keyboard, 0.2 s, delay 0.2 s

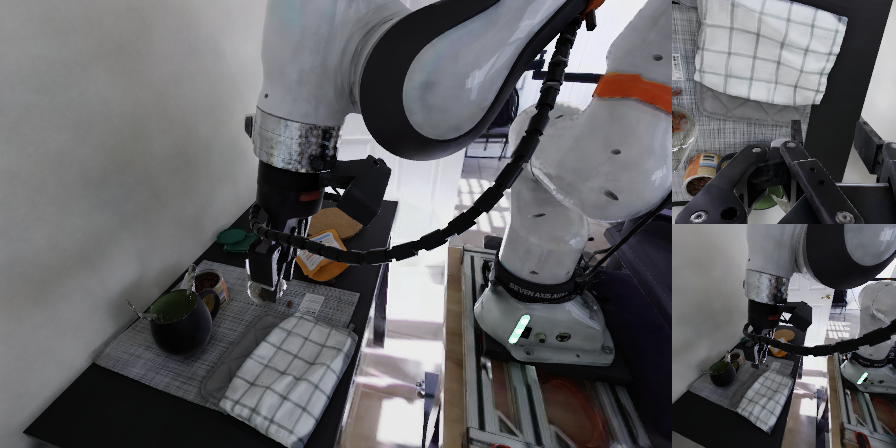R -90 291 316, -24 97 -8, -24 -14 -96, 45. Camera 552, -2 54 84, 100 4 0

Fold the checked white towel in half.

> a4 f27 s11 i2 e2 l3 x1
